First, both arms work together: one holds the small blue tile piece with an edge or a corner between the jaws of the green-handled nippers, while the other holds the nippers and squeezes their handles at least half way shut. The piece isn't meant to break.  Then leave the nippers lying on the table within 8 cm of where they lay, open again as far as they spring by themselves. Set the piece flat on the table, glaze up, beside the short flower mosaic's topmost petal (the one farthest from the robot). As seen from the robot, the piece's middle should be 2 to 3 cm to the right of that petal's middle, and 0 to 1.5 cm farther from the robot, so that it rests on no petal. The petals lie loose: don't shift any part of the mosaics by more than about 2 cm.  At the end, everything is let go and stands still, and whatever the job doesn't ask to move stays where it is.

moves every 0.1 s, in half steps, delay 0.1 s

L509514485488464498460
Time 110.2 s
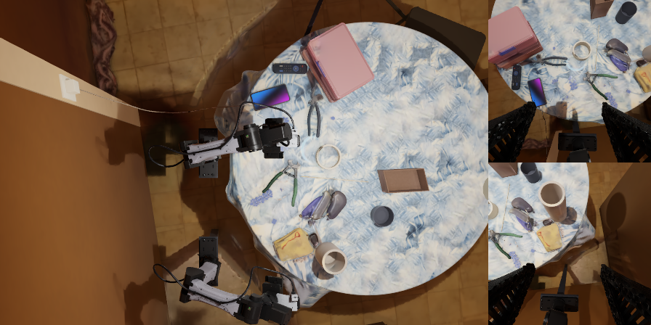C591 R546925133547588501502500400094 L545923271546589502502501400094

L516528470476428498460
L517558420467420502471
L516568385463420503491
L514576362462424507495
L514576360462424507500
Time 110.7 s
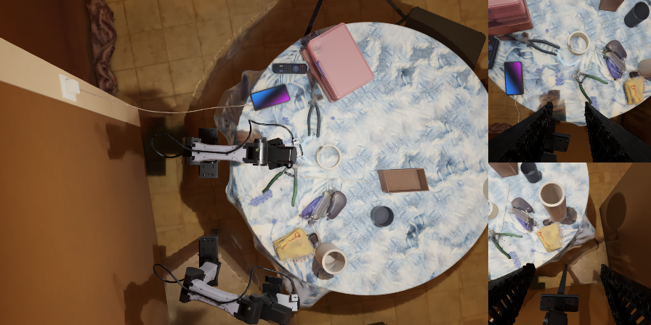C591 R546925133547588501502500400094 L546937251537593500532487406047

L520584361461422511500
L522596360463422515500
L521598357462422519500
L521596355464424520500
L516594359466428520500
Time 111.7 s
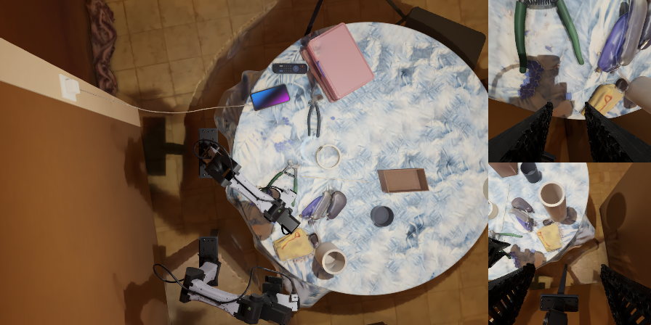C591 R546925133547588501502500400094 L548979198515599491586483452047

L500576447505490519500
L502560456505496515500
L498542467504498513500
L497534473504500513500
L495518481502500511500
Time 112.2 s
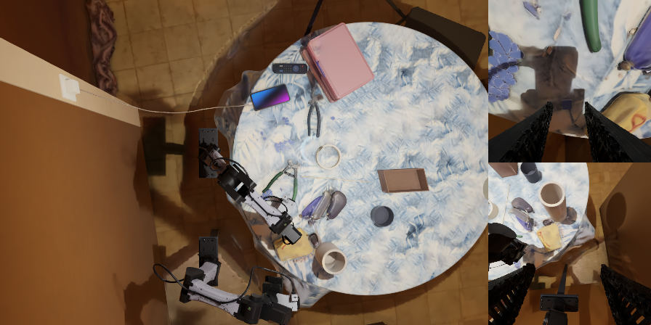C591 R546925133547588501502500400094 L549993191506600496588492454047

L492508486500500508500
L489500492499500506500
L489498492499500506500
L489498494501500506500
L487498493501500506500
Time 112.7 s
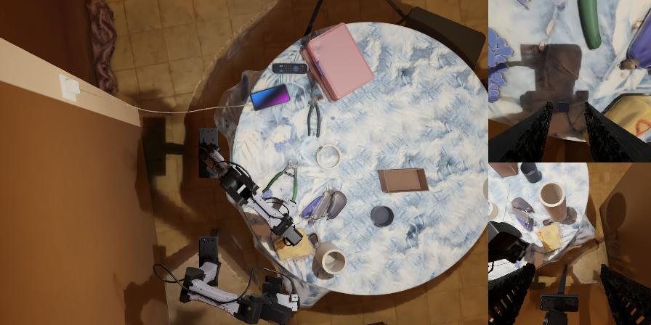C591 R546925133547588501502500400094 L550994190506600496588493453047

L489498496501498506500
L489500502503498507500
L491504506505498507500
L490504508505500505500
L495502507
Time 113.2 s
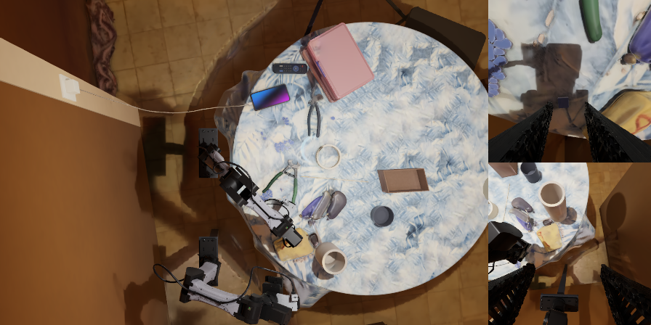C591 R546925133547588501502500400094 L549994188504600496589494454047

L497500506
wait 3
L498504500500498502500
L494510501
L492514500501498504500
L489518502503496505500
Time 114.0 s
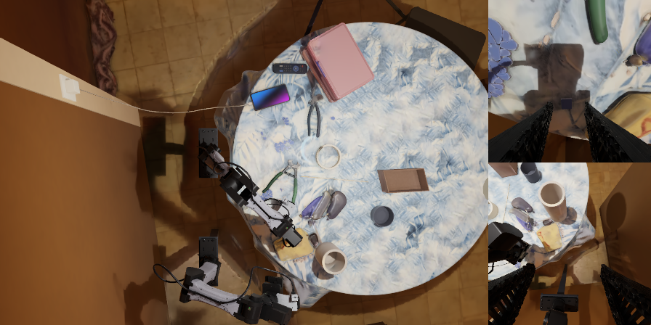C591 R546925133547588501502500400094 L548994189503600496589496454047

L489522502503498505500
L491520502
L494516501
L494514501504498503500
L496512501
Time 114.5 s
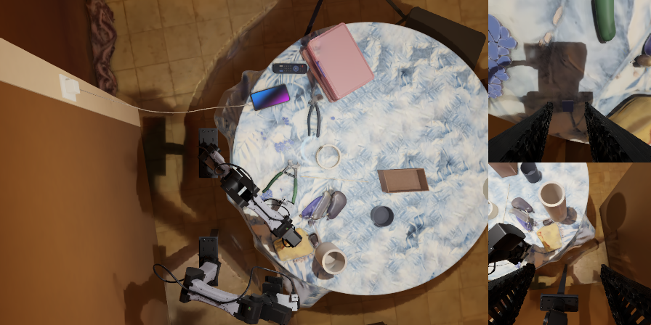C591 R546925133547588501502500400094 L548996189501600498589498455047

L496510501
L498506502
hold
hold
hold
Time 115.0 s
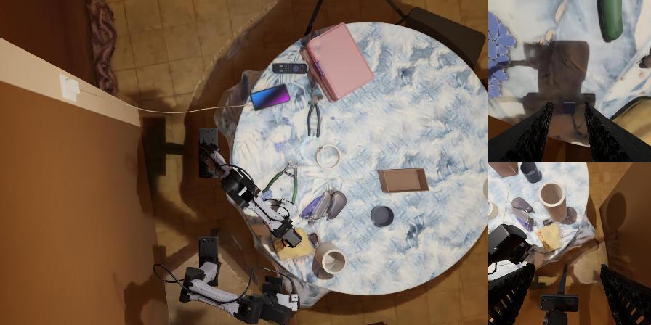C591 R546925133547588501502500400094 L547997189501600499589499455047

hold
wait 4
L500506502500500502486
L500512502502500502486
L500514502502500502492
L500514500
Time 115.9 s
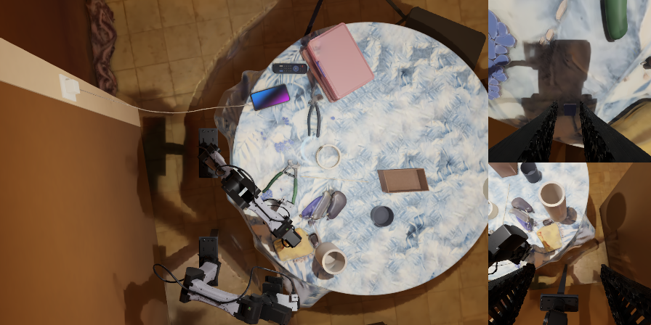C591 R546925133547588501502500400094 L547999189499600500589501455034

L502510500502500500500
L502508498
L502506498
L502506498
L502506498500500502475
L502506498500500502475
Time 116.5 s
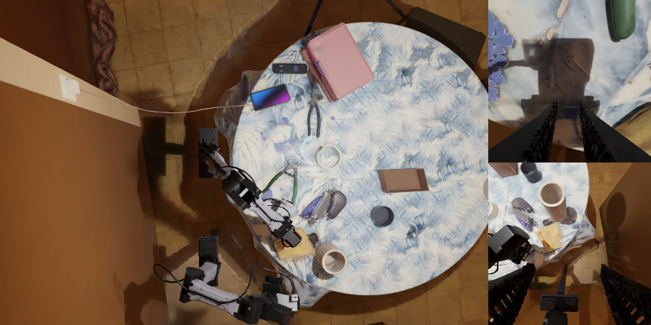C591 R546925133547588501502500400094 L547999189499600500590501455021

L500506500500500502488
L500506502500500500492
L500506502500500500492
L500506502500500500492
L500506502
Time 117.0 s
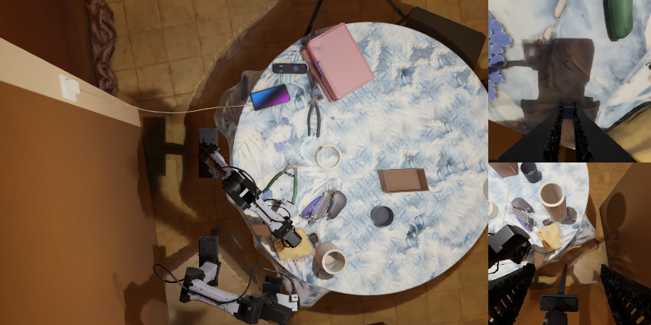C591 R546925133547588501502500400094 L547999189499600500590501456017

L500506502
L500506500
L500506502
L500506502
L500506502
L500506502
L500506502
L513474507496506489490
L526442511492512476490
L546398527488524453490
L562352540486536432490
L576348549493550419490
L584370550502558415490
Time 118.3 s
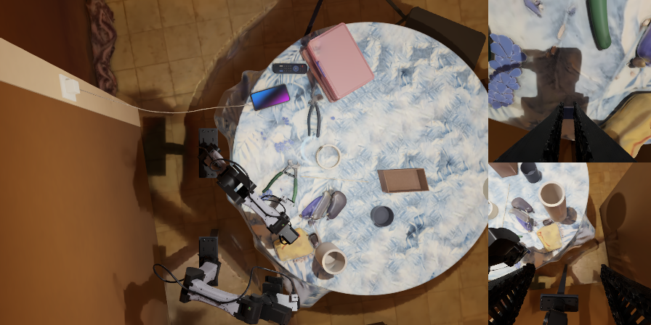C591 R546925133547588501502500400094 L549988194516599495581484444002

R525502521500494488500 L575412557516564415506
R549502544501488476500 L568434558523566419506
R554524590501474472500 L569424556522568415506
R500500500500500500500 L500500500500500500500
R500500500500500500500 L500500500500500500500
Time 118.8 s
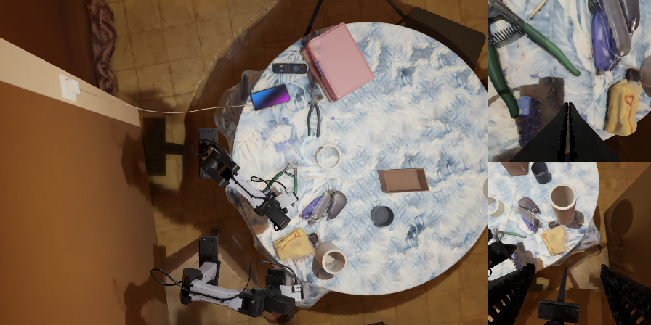C591 R550931143549587507514500401094 L552985206541591494550472418005

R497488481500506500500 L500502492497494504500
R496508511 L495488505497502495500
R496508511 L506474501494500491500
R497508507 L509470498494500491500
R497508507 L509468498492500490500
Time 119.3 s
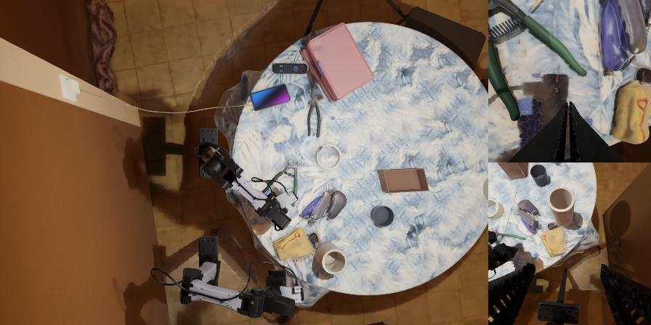C591 R550928138551586504508500400094 L551989205536593497554477419005

R497508507 L502448488494522487540
R497506506 L494430480495542483540
R497504504 L489436473502564488522
R497502504 L485460471511576494500
R497502504 L482484468520584500500
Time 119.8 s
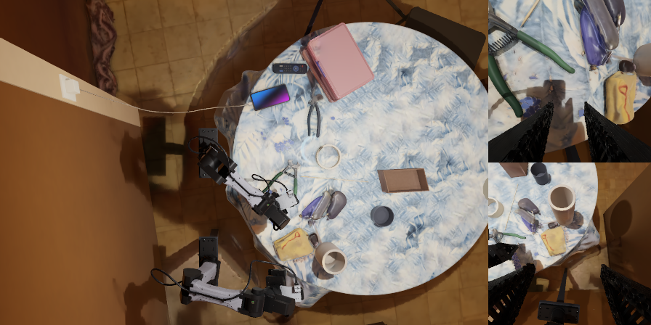C591 R550929139550587504509500400094 L551981203539591489535474410046

L484486464522588500500
L489482459522590500500
L492484456522590502500
L489490459524590502500
L487494463524592504500
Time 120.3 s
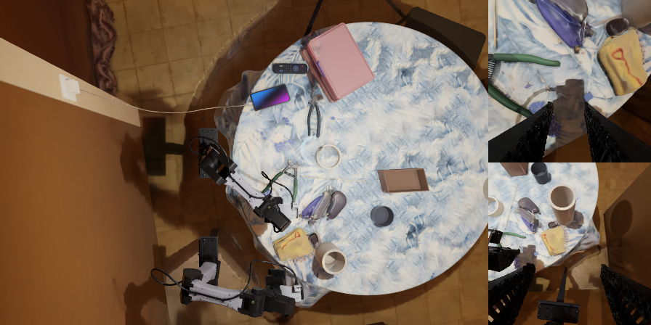C591 R550930139549587505510500400094 L548980198530594486488489401046

L486494465524592504500
L486492465524592504500
L487492463522590504500
L487492463521588506500
L489492463519582506500
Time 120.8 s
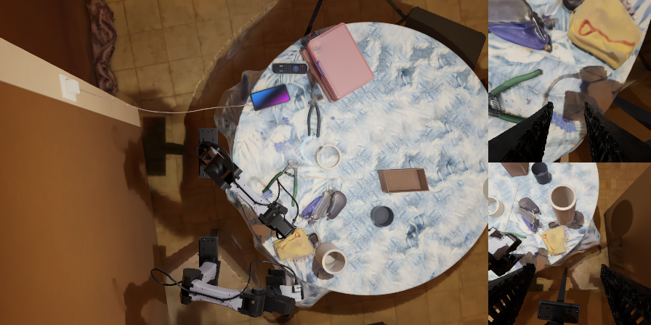C591 R550930139549587505510500400094 L547979192520597487441501419046

L491494462517576505500
L493504460515562505500
L498514459513550507500
L496534467512534510500
L495550475512524512500
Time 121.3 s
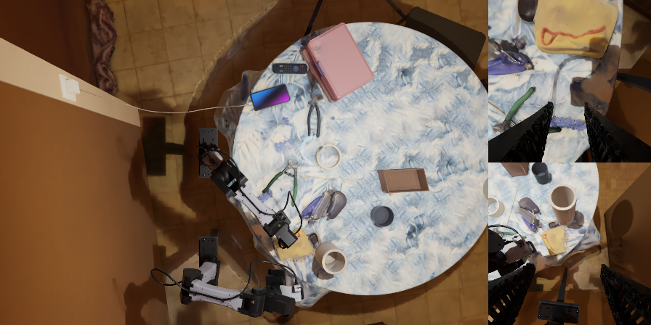C591 R550930139549587505510500400094 L547981186514599491418507443046

L493550482510516512500
L495540485506512511500
L497518483501508506500
L499504484499508504500
L499498484497506504500
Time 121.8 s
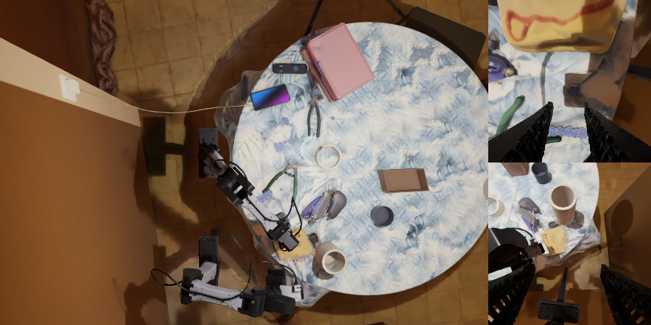C591 R550930139549587505510500400094 L546989185508600497415506447046

L499498484497506504500
L496500487497506504500
L496502489499506504500
L496502489499506504500
L498500491
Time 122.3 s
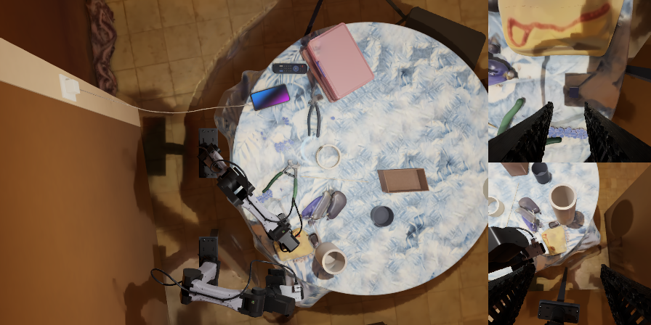C591 R550930139549587505510500400094 L546989184508600496414505449046

L496500497
hold
hold
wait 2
L499512496502500500494
L498526491504502503494
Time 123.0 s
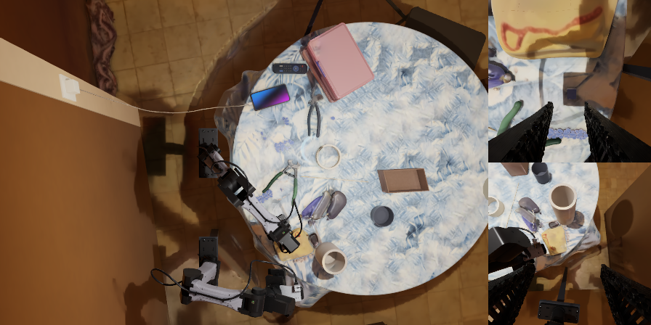C591 R550930139549587505510500400094 L546989183507600496414504450044

L498534489505502505500
L499538486505502505500
L502530488504500503500
L504522491504500503500
L505516493
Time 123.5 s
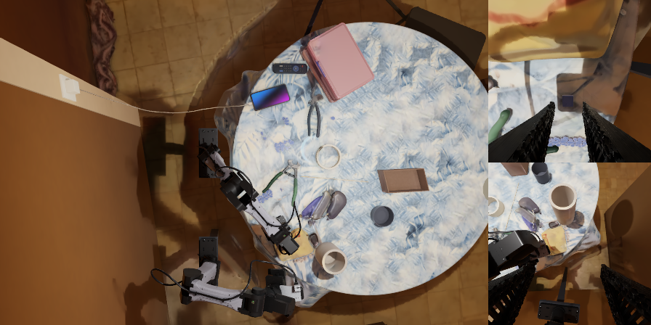C591 R550930139549587505510500400094 L545995182503600500413502451041

L505514495
L502512498
L502510498
L502510498
L502510498
L502510498
L502510498
L502508498
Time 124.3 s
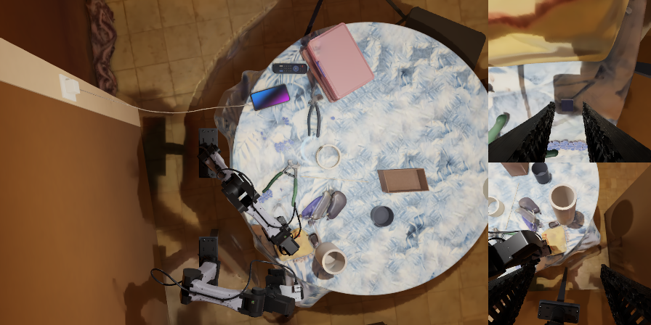C591 R550930139549587505510500400094 L545997182502600501413502451041

L502506498
L502504498
hold
hold
L500504502
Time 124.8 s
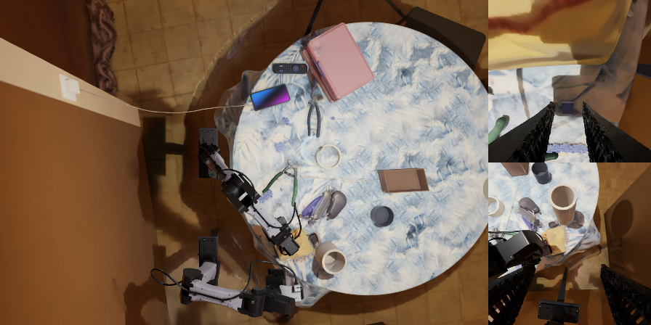C591 R550930139549587505510500400094 L546997181503600500413502451041

L497504504
L497502504
L497502504
hold
hold
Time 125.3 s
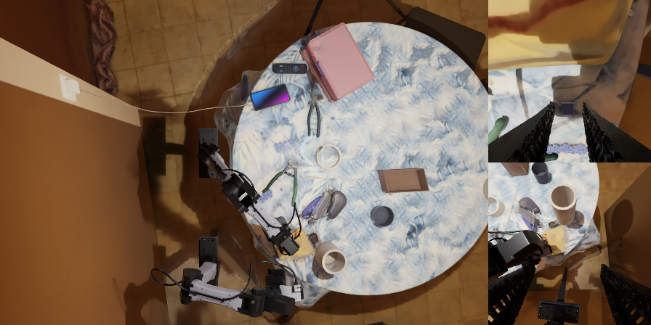C591 R550930139549587505510500400094 L545998181502600500413502451041

L499502504502500500500
L499502506504498503500
L499502508
L498502510
L500498508
L500496508
L500496508
L500496508
L500496508
L499496508
L499496506
L499496506
L499496504
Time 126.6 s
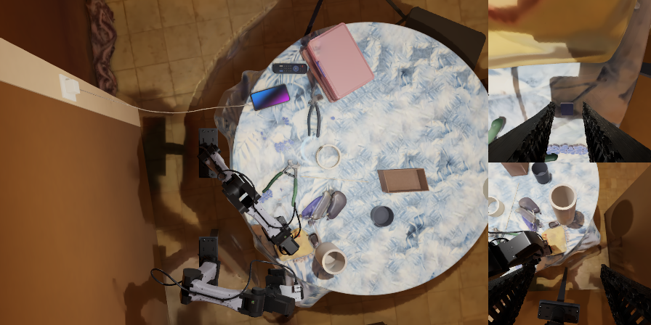C591 R550930139549587505510500400094 L545998182501600501413502451041

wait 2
L502496498
L502496498
L502496498
L502496498
L504498499
L502496498
L502496498
L502498498
L502498498
L502498498
L502498498
L502498498
L502498498
L502498498
L504500499498500498494
L507500497498500498494
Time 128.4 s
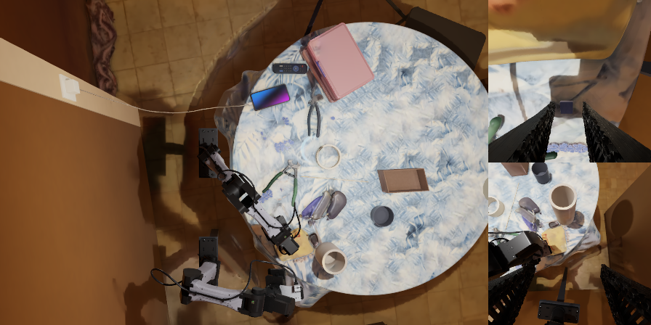C591 R550930139549587505510500400094 L545998182501600502413502451039

L507504497
L507506497500500500500
L507508497
L507510497
L505510497
L505510497
L505510495500500500472
L505510495500500500472
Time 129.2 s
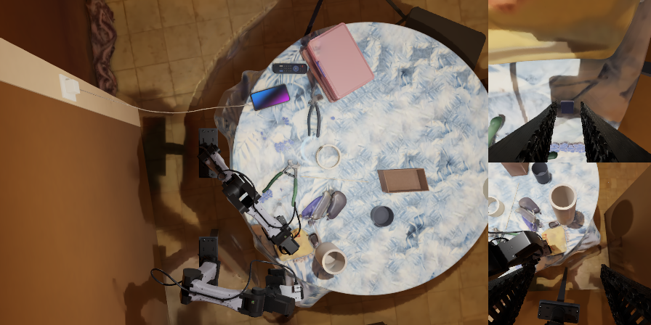C591 R550930139549587505510500400094 L545998182501600502413502451021

L505510495500500500487
L505510495500500500492
L505512497502500500495
L502512500
L502510502
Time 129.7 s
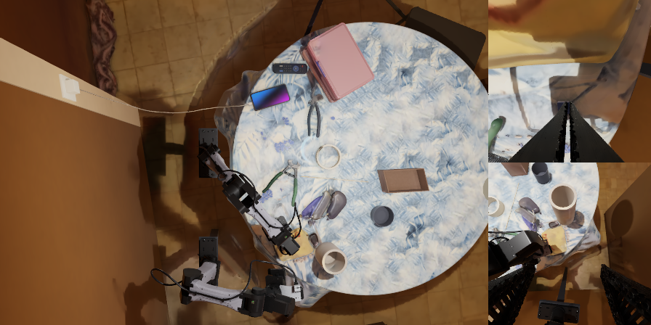C591 R550930139549587505510500400094 L545998181501600501413501451006

L499510504
L497510504
L497510504
L497510504
L497510504
L497510504
L497510504
L497510504
L497510504
L497500504500500500500
L497492504498500498500
L499488504
L499486504
L503486505496500497540
L506486503496498497540
L509488506499498496522
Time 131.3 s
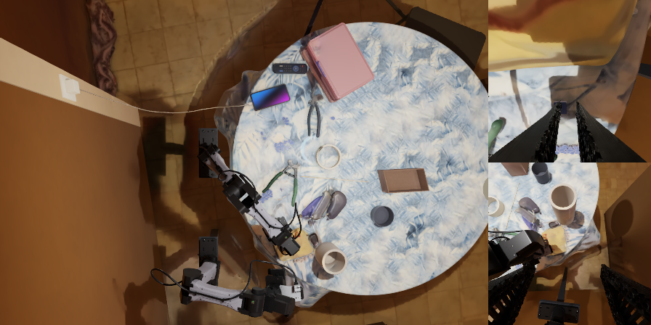C591 R550930139549587505510500400094 L546998181501600500413501451045

L507488505
L506488503
L504488501
L504488501
L504486501
L504488501
L504488501
L502488500
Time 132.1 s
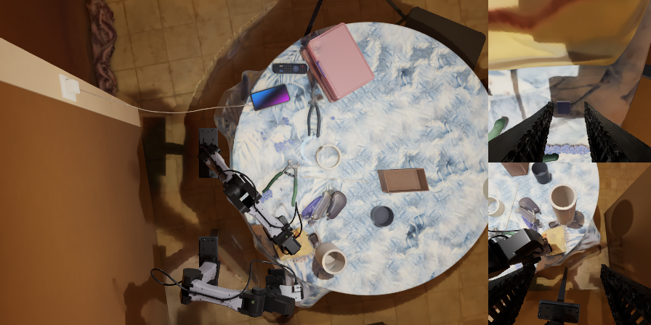C591 R550930139549587505510500400094 L546998182501600501413501450045

L502488500
L502488498
L500488498
L500488498
L500488498
L500490498
L500490498
L500492500
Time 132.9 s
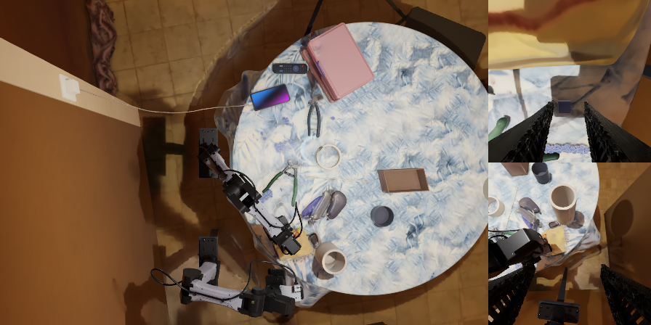C591 R550930139549587505510500400094 L547997182502600500413502450045

hold
hold
L498504502
L498504502
L498504502
L498504502
L498504502
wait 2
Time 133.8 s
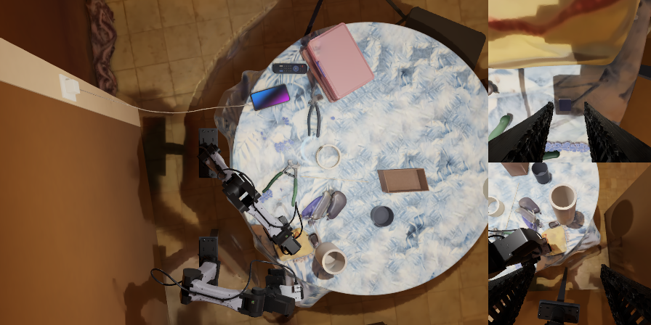C591 R550930139549587505510500400094 L547997182503600500413502450045

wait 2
L504504501
L507506503500498500500
L509508504
L509512504502498502500
L506518503
L504522501
L502524500503500505500
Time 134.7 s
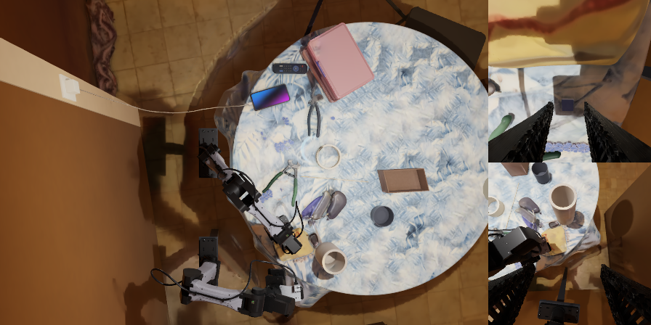C591 R550930139549587505510500400094 L548997182503600500414502449045

L502526500503500505500
L502528502505500505500
L502530502505500505500
L502528502505500505500
L502528502505500505500
L502530502505500505500
L502528502505500505500
L502524500503500505500
L505512497
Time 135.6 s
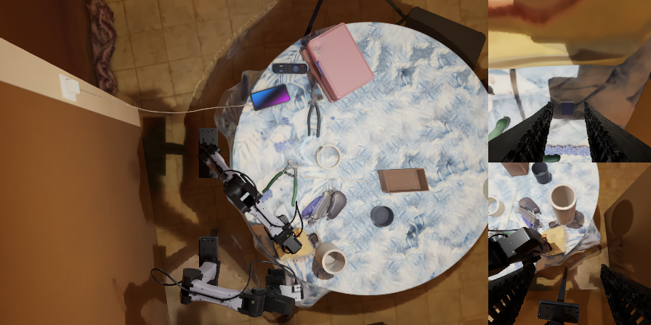C591 R550930139549587505510500400094 L548999182501600501414502449045

L502510498
L502510498
L500508500
L500508500
L498508500
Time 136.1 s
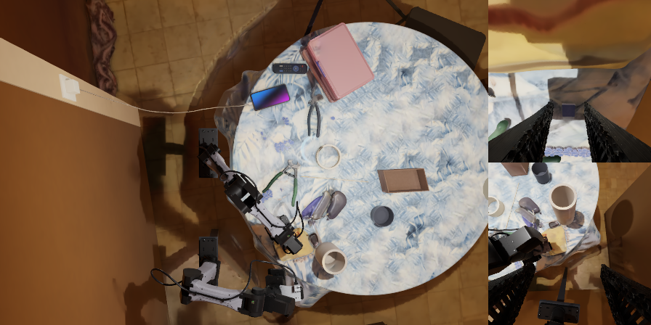C591 R550930139549587505510500400094 L548999182501600501414502449045

L498508500
L500508502502500502483
L500508502502500502483
L500508502502500500490
L499508506
L499508506
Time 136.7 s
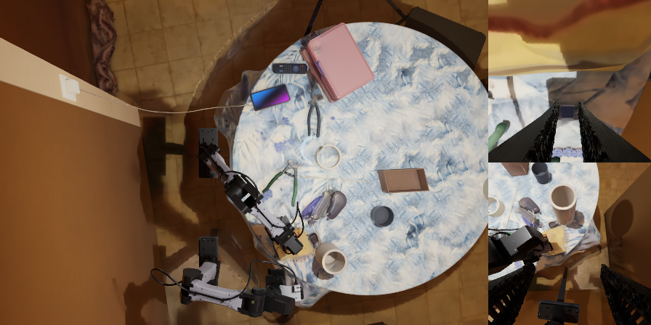C591 R550930139549587505510500400094 L548999181501600500414501449030

L499508506
L499508506502500500490
L499508506502500500490
L499508506502500500495
L497508507
L497508507
L497508507
L497508507504500501494
L497508507504500501494
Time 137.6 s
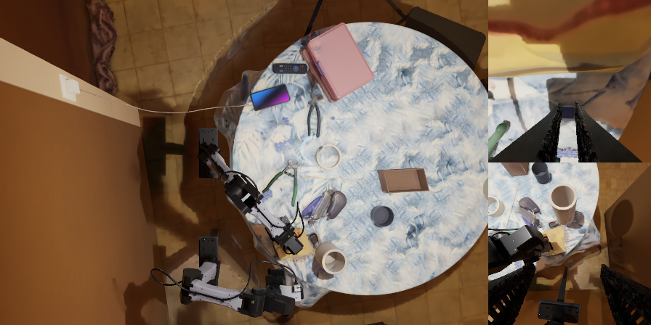C591 R550930139549587505510500400094 L548999181501600500414501449018

L497508507
L497508507
L497508507
L497508507
L497508507504500501494
L497508507504500501494
L497508507504500501495
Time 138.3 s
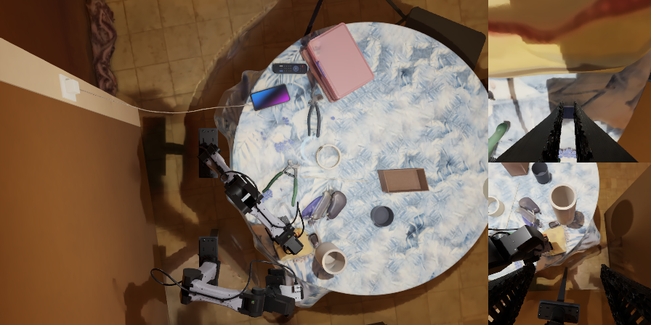C591 R550930139549587505510500400094 L548999181501600500414501449017

L497508507504500501505
L497508507
L497508507
L497508507
L497508507
L497508507
L497508507
L497508507
L497508507
L497508507
L496508509504500501514
L494508511504500501506
L492508513504500503506
L485508513
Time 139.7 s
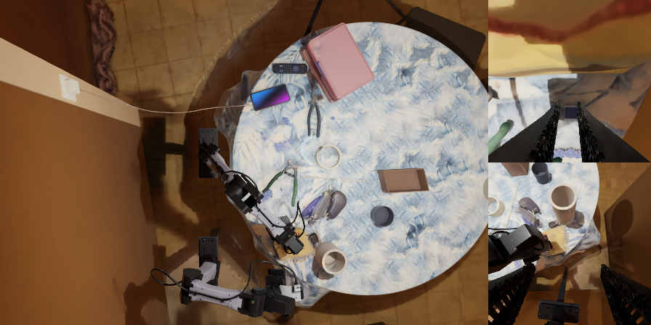C591 R550930139549587505510500400094 L549999182502600500414502448025

L483508513504500503505
L483508515
L481508515506500503500
L479508512505502505500
L479508512505502505500
